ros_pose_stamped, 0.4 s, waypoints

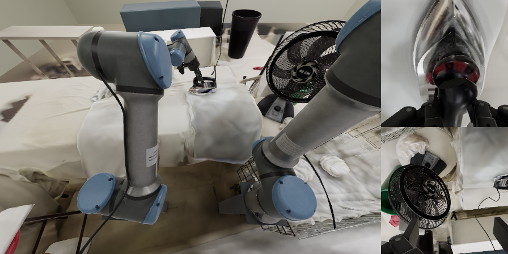R 261 -538 721, 47 3 -88, -3 100 2, 87. L 712 -54 123, 0 -49 -87, 99 12 -7, 31. Camera -49 3 660, 57 3 -82, 3 -100 -1
right_pose: {position: {x: 0.2613, y: -0.5383, z: 0.7213}, orientation: {x: -0.010, y: 0.969, z: 0.013, w: 0.245}}
right_gripper: {position: 0.0875}
left_pose: {position: {x: 0.7120, y: -0.0536, z: 0.1232}, orientation: {x: 0.637, y: 0.728, z: -0.190, w: 0.166}}
left_gripper: {position: 0.0306}

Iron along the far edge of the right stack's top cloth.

left_pose: {position: {x: 0.7086, y: -0.0240, z: 0.1236}, orientation: {x: 0.638, y: 0.729, z: -0.186, w: 0.163}}
left_gripper: {position: 0.0004}
